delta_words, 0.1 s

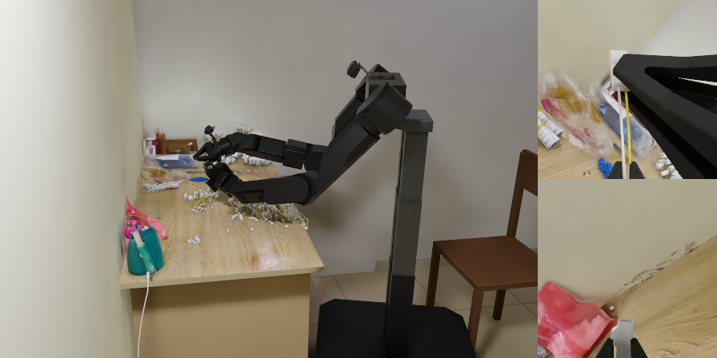R -276 616 1928, -91 26 -33, -8 67 74, 8. L -239 656 1918, -65 -18 74, 64 -64 42, 4. Camera 798, 0 34 94, 100 0 0

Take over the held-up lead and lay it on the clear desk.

R up 2 tipaway 0 close 8 L right 2 down 3 away 2 tipaway 0 close 4
